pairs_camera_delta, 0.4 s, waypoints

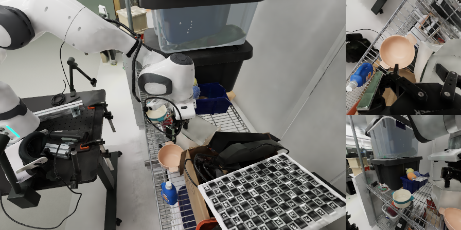R 29 83 802, 1 73 69, 58 -56 59, 84. Camera 776, 0 -70 -72

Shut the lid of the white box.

position x=+12 y=+1 z=+8 rotation rx=+2.0 ry=-0.9 rz=+0.1 grip=+1
